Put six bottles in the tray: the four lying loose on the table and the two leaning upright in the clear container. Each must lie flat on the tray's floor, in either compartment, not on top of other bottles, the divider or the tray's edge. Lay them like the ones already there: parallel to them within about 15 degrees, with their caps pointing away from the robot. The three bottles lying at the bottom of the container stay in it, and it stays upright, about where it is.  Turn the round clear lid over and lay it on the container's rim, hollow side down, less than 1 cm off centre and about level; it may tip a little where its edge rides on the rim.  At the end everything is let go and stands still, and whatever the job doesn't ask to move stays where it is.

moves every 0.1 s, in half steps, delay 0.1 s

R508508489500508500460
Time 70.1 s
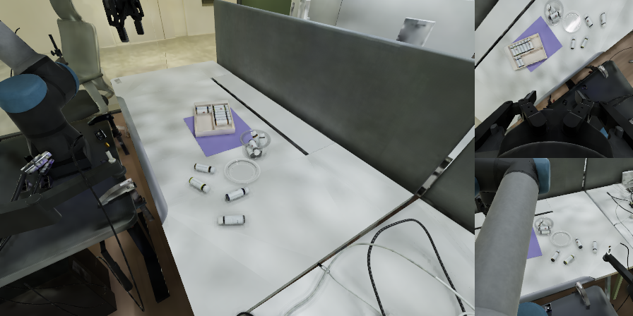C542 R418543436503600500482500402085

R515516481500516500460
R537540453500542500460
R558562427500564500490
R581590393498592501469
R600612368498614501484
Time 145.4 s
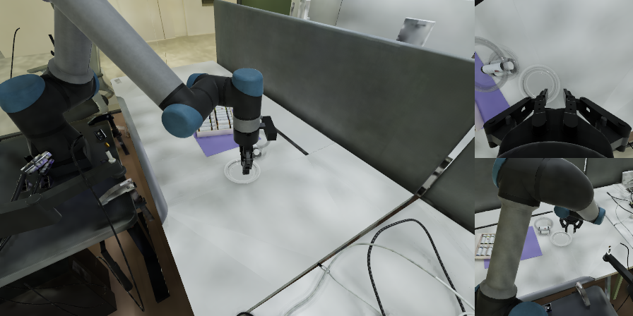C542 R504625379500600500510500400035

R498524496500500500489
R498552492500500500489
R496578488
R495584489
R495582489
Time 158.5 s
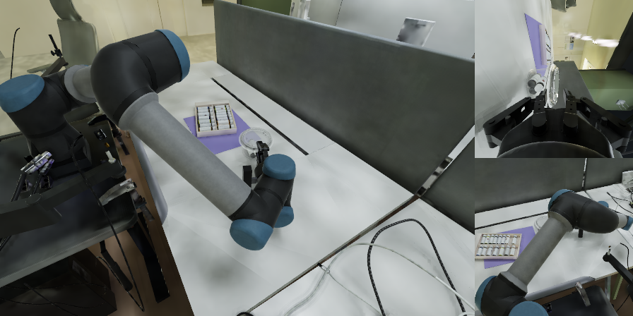C542 R518624404490504599500400504043

R503498470487500497500
R504492458490498498500
R504482462495498498500
R502474468
R502472486
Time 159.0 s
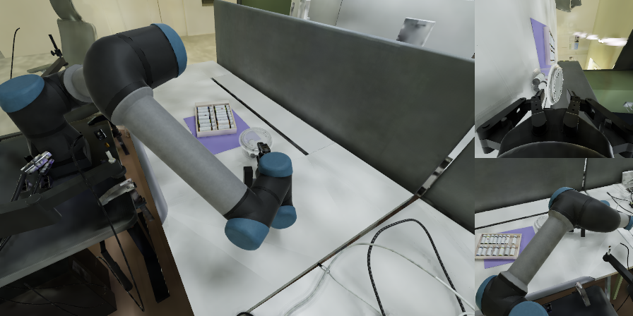C542 R518624400490509599500400509050

R499474503
R497478517
R496482529
R497486535
R496488538
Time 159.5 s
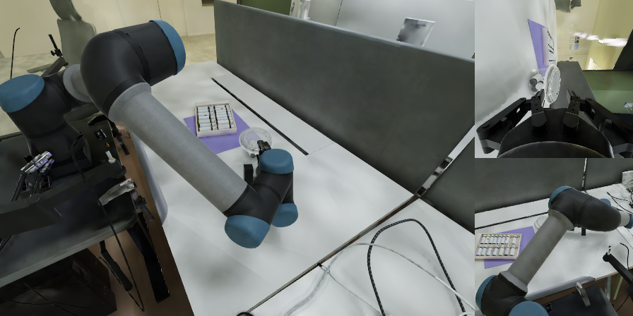C542 R518622401489510599500400510050

R498490537
R496490533
R498490528
R497492526
R498492519
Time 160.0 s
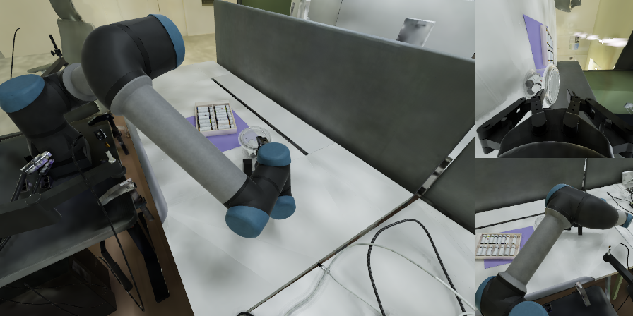C542 R518621406489510599500400510050

R499492512
R499492507
R500492504
R501492502
R501492502
R501494502
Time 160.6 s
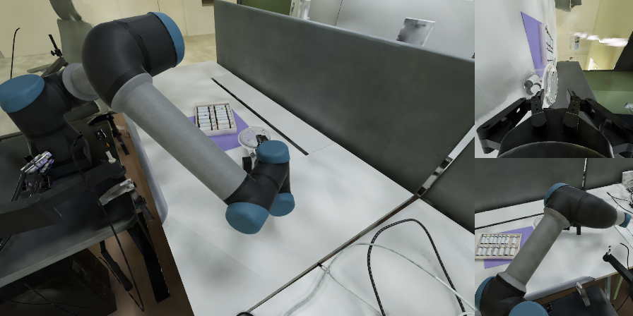C542 R517621407489510599500400510050

R500494500
hold
hold
hold
hold
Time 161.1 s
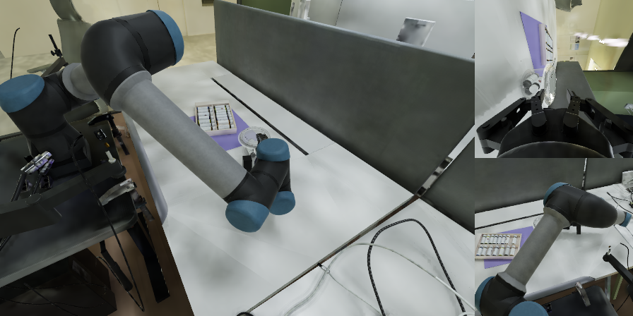C542 R517620408489510599499401510050

R502500486
R501500470
R506482444493500499500
R508468420487502500500
R509440409475502499500
R509414406464502495500
R508414418464500495500
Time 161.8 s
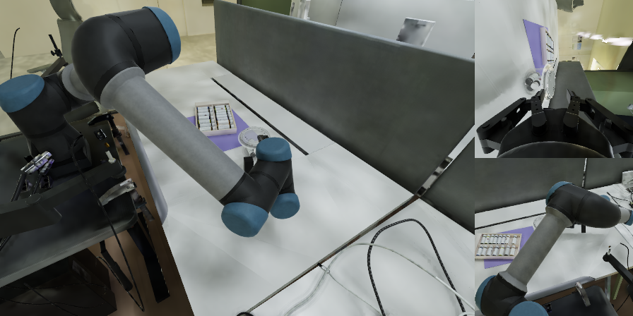C542 R518616400490515598499401515050

R506422435467500496500
R503446456477500498500
R501466470486500498500
R500482482493500499500
R499492489
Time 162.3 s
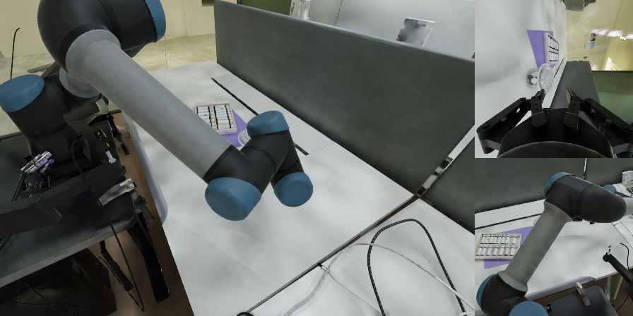C542 R519606391490530595497404529050

R499498494
R500500496
R500500496
hold
hold
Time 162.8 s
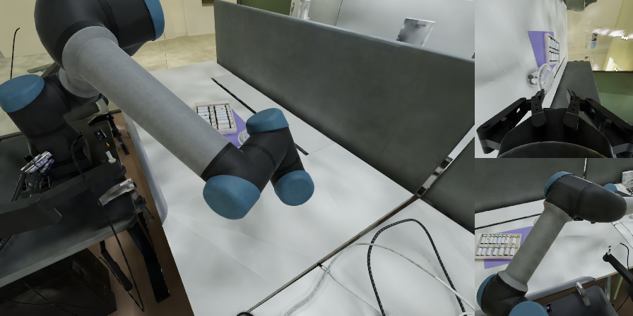C542 R519605390490531595497405530050

hold
hold
hold
hold
hold
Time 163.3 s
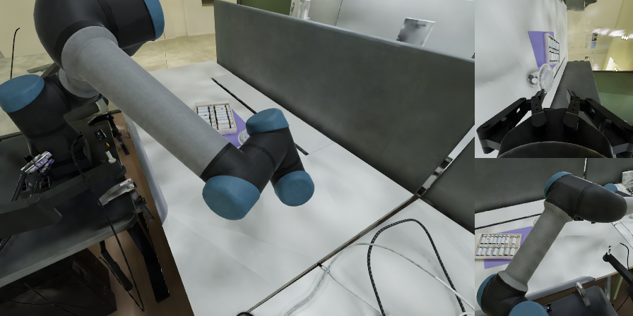C542 R519605390490531595497405530050

hold
hold
hold
hold
hold
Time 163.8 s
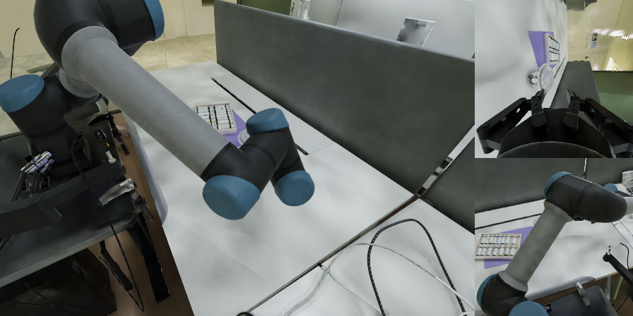C542 R519605390490531595497405530050

done
